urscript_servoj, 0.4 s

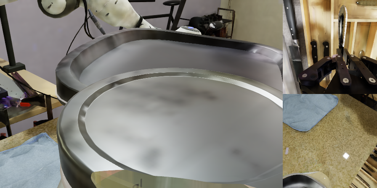R joints 50 75 -1 -55 0 129 143, 490 580 -57, -1 -1 -100, 100 -3 -1, 11. Camera 1087 -305 530, -62 66 -42, 73 68 0
servoj([0.8780, 1.3040, -0.0149, -0.9546, 0.0059, 2.2510, 2.4913])
rq_move(224)

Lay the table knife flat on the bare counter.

servoj([0.8738, 1.3123, -0.0122, -0.9286, 0.0052, 2.2391, 2.4874])
rq_move(254)
